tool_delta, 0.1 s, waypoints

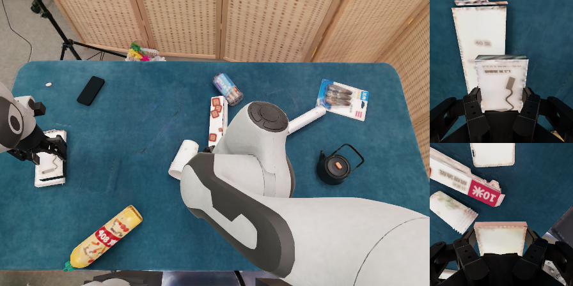R -2 701 160, -28 95 -12, 42 0 -91, 74. L -472 777 252, 4 98 -20, 98 0 20, 59. Camera 853, 1 93 37, 100 -1 0

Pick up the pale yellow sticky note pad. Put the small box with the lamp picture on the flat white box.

R466467496501500506460 L534464500500499501460
